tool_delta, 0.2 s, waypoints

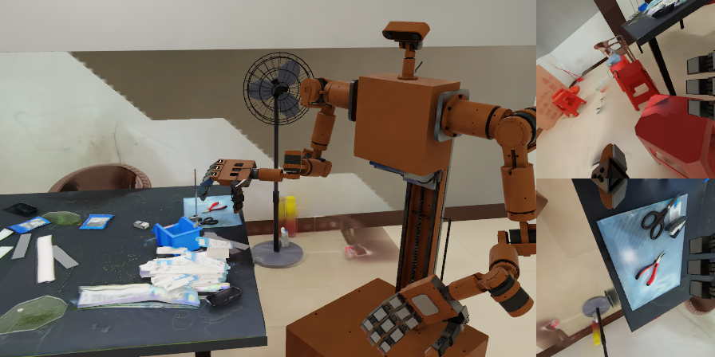R -153 757 1784, 22 95 21, 34 12 -93, 114, tips -129 -30 147, -227 -163 111, -204 -195 108, -177 -222 95. L 390 868 1047, -52 26 -82, -84 3 54, 121, tips -131 38 143, -216 178 107, -191 209 105, -161 232 94. Base. Camera 857, 0 34 94, 100 0 0

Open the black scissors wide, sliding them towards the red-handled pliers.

R500500500t500500500i500500500m500500500r501500501 Li501500501r500500500 B501500503
